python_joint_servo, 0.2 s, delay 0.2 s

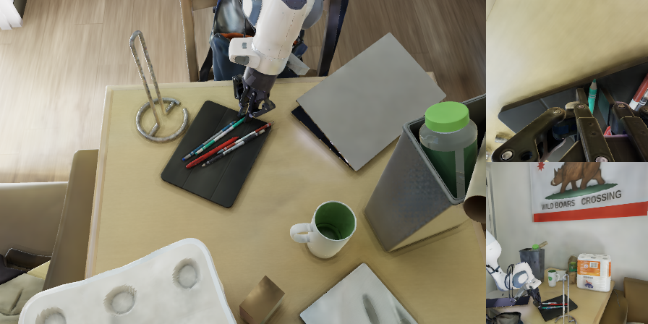R joints 26 43 -21 -111 -9 165 60, 663 32 27, 26 -23 -94, 66 75 0, 19. Camera 1281 112 974, -45 -6 -89, -14 99 0
arm.servo_j([0.453, 0.758, -0.373, -1.942, -0.160, 2.881, 1.048])
arm.gripper.move(0.019)

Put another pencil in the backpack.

arm.servo_j([0.459, 0.753, -0.375, -1.948, -0.153, 2.880, 1.045])
